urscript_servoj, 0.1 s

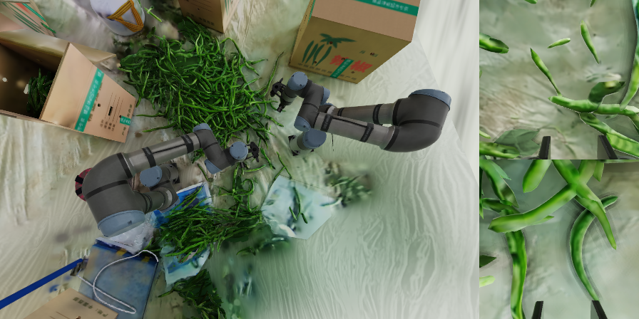R joints -37 -55 -147 -68 90 10, 240 -357 113, 0 0 -100, 68 -74 -1, 40. L joints -165 -94 -116 -59 90 12, -4 -36 131, 0 -1 -100, -100 -6 0, 40. Camera -101 -13 1154, 8 -2 -100, -23 -97 0
servoj([-0.6483, -0.9683, -2.5590, -1.1837, 1.5765, 0.1738]) # right
rq_move(138) # right
servoj([-2.8728, -1.6441, -2.0266, -1.0318, 1.5652, 0.2052]) # left
rq_move(138) # left

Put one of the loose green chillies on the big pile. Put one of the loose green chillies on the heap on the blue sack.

servoj([-0.6453, -0.9700, -2.5637, -1.1784, 1.5776, 0.1758]) # right
rq_move(140) # right
servoj([-2.9558, -1.7669, -1.9553, -0.9958, 1.5714, 0.1682]) # left
